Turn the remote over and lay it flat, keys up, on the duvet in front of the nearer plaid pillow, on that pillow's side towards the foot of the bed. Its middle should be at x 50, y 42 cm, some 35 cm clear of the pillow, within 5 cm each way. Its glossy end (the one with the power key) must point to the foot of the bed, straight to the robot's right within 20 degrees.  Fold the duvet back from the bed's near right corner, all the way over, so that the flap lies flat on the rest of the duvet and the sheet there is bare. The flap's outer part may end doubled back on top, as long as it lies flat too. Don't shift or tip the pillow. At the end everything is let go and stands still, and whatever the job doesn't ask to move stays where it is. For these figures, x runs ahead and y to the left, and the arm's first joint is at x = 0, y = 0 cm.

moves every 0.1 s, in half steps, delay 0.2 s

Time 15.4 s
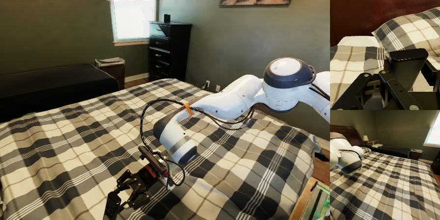C531 R463636320425516436435500576049e599551373

R547522550506504493490
R563534556511502489490
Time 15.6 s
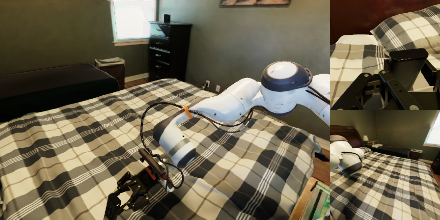C531 R463639321424516437436500577049e599553373

R576546557514500486490
R580560556518498482490
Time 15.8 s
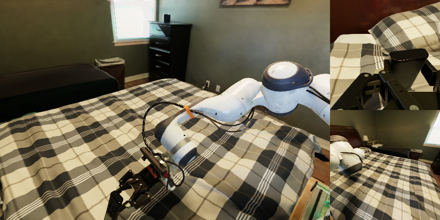C531 R465640325423517439438501578050e602552374

R578568552519496479490
R572574543519496477490
